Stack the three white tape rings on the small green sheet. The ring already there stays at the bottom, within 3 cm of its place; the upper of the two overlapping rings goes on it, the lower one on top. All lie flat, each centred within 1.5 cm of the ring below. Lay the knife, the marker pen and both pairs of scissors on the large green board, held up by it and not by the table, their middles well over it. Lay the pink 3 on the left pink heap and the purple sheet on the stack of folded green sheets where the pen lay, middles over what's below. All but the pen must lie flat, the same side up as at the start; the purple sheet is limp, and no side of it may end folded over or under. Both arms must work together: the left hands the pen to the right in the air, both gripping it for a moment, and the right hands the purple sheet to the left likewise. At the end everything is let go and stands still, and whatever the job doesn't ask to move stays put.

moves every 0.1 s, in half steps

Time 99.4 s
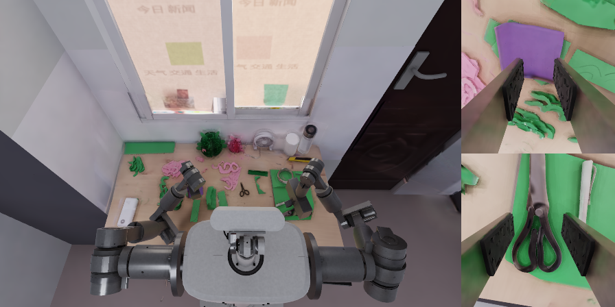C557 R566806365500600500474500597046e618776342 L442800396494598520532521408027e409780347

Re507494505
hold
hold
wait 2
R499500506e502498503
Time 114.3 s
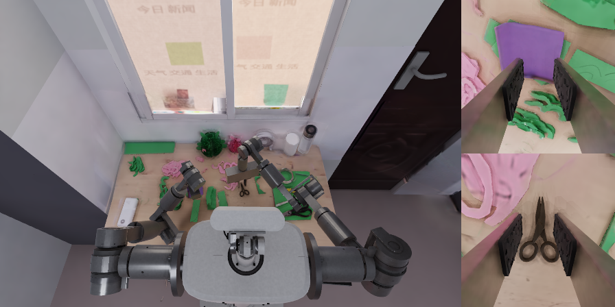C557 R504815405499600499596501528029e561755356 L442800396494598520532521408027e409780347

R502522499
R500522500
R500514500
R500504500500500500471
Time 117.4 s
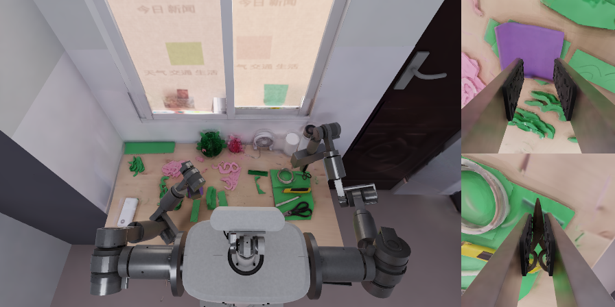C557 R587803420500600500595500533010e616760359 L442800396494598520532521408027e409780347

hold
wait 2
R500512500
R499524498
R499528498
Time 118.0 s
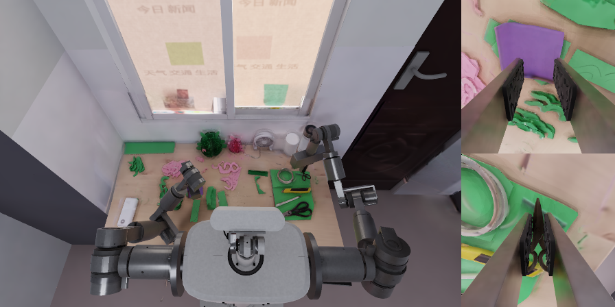C557 R587806420500600500594500533010e616762358 L442800396494598520532521408027e409780347

R500528500
R500528500
R500528500
R500528500
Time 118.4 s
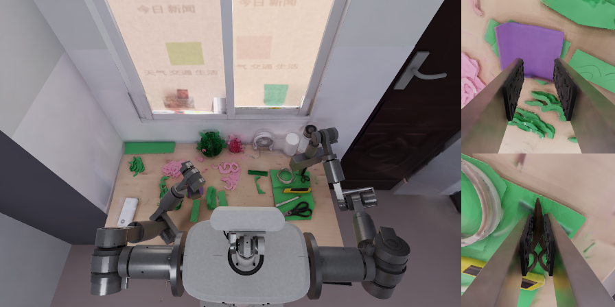C557 R587812420500600500594500533010e616764356 L442800396494598520532521408027e409780347

R502528499e487516487
R502516499e485512491
R499510498
R500512500
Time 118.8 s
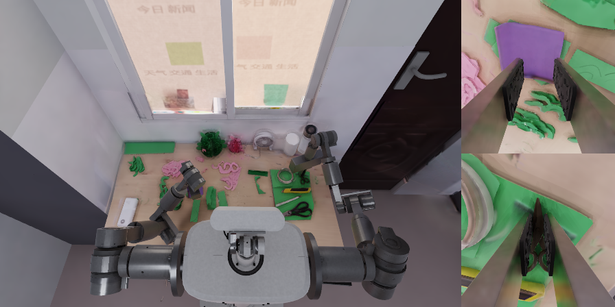C557 R587816420500600500594500533010e615766354 L442800396494598520532521408027e409780347

R500508500500500500514
R500502500500500500513
hold
hold
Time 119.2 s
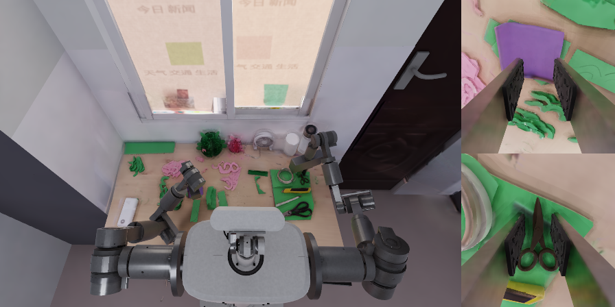C557 R587817420500600500594500533024e615766354 L442800396494598520532521408027e409780347

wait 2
R500488500
R500476500
R499474498
R498476501
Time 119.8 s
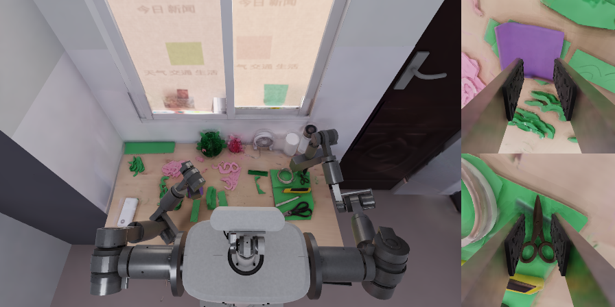C557 R587813420500600500594500533024e614765355 L442800396494598520532521408027e409780347

R500476500
R500474500
R501472502e488494507
R500472500e486494508
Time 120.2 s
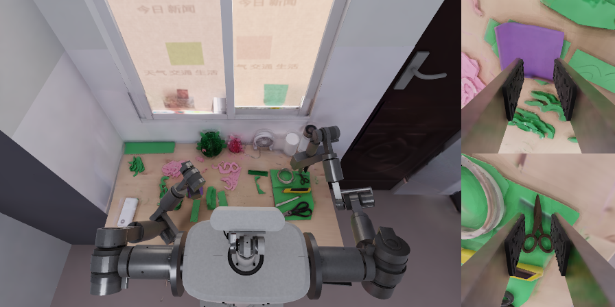C557 R587807420500600500594500533024e613763357 L442800396494598520532521408027e409780347

R497472500
R500472500
R501480502
R500492500
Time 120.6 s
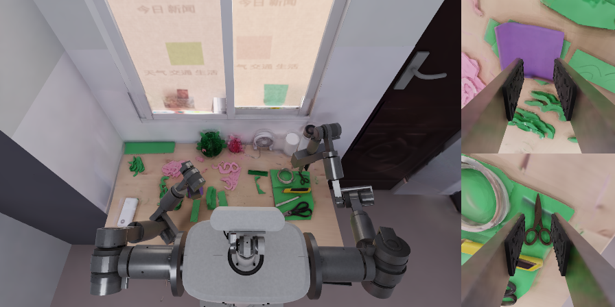C557 R587803420500600500594500533024e613762358 L442800396494598520532521408027e409780347

hold
hold
hold
hold
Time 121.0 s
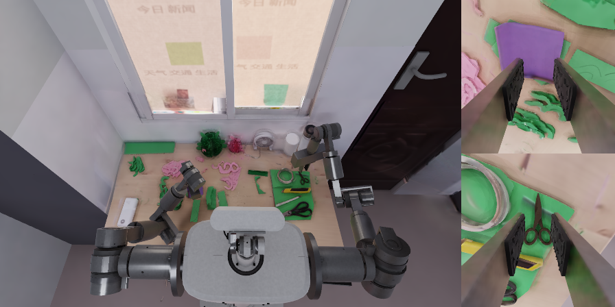C557 R587802420500600500594500533024e613761358 L442800396494598520532521408027e409780347

hold
hold
hold
hold
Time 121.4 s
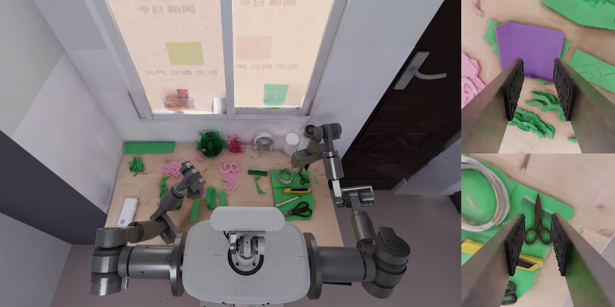C557 R587802420500600500594500533024e613761358 L442800396494598520532521408027e409780347

hold
hold
hold
hold
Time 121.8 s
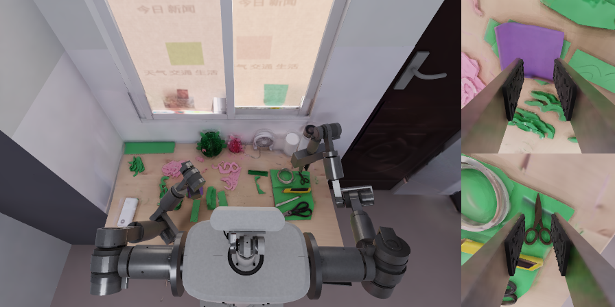C557 R587802420500600500594500533024e613761358 L442800396494598520532521408027e409780347

done
